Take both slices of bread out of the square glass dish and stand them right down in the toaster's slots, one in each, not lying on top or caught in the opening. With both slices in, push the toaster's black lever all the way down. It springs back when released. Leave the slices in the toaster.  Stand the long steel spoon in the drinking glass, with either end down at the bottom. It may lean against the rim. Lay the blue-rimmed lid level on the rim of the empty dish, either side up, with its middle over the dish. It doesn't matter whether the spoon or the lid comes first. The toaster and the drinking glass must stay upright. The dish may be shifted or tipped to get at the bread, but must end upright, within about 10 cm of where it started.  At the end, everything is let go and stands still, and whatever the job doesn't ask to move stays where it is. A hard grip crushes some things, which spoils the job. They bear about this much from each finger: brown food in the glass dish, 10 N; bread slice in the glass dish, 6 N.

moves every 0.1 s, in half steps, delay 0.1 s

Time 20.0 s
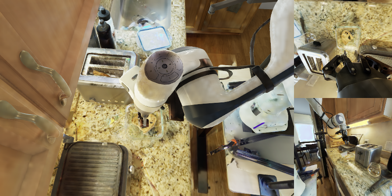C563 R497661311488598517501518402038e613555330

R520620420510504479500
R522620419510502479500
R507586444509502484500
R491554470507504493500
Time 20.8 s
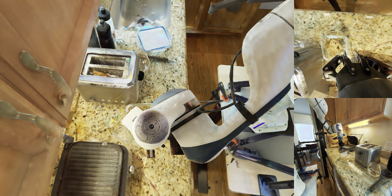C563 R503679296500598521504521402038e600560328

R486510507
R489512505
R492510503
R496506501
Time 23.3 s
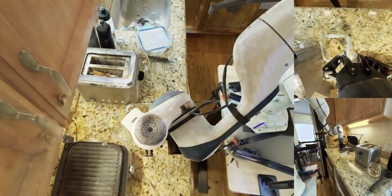C563 R502687300499597523503523403039e596561328

R493562507
R492556506
R492544503
R494532502
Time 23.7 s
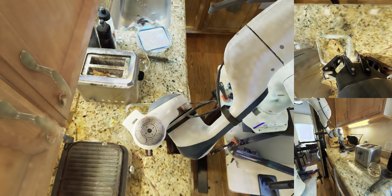C563 R502693301500597523503523403039e593563328

R494524499
R494520499
R494518499
R494518499
R496518501
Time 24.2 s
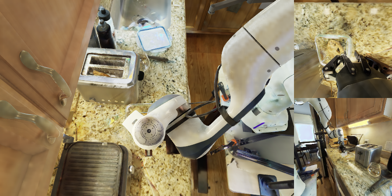C563 R502694301500597522502522403039e592564328

R497514499
R497508499
hold
R497496499
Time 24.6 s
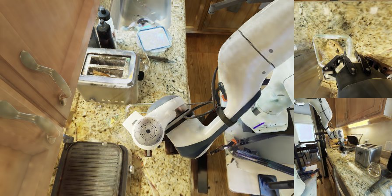C563 R502696301500598522502522402039e591564328

R497494499
R497494499
R497494499
R497496499
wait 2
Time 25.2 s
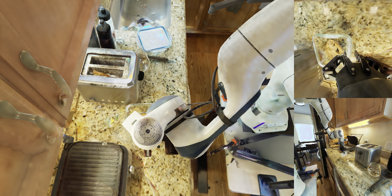C563 R501696301500598522502522402039e591564328

hold
R503498501502500499461
R503498501502500499461
R503498501502500499462
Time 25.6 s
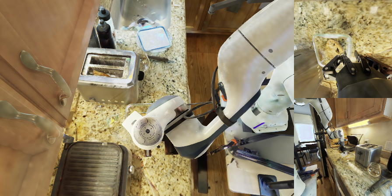C563 R501696301500598522502522402023e591564328

R503498501502500499476
R502500499500500500490
R502500499500500500490
R502500499500500500490
hold
R500474490493500500490
R500448483486500500490
R506416477471502500490
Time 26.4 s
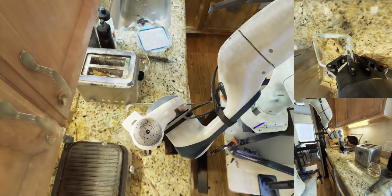C563 R501695300500598521501521402010e592564328

R511390478460500498490
R522378500448500502490
R533376523442502504490
R548390549437502504490
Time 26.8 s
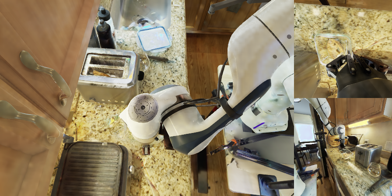C563 R501682296503600496499496400010e600560330

R559402564437504507490
R568418577438506509490
R572428587436506510490
R578438599436506513490
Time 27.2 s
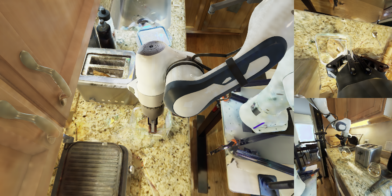C563 R509671305503593463495464407010e612555334

R584446607434508514490
R585456616434508514490
R583464617435508515490
R572478615435508515490
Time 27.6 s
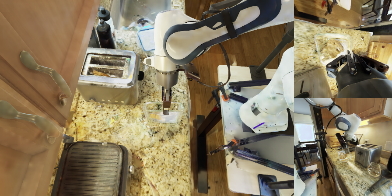C563 R523667322502576435493436424010e619554338

R558488613436508517490
R539498606438508516490
R521508605437508514490
R502510598439506513490
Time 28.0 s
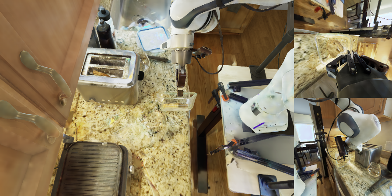C563 R536666339498554416493416446010e614556346

R488506598439504513490
R476502592441504514490
R471496585444506514490
R469494560459506514490
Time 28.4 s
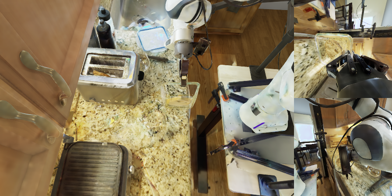C563 R538668351497528404494404472010e600563358

R470494540475506513490
R471494522488506511490
R475494510495506511490
R477494506498506511490
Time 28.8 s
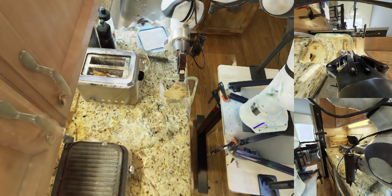C563 R537668355497518402495402482010e593569365

R479494505498508511490
R482494505498506508490
R488494504497504507490
R495496503
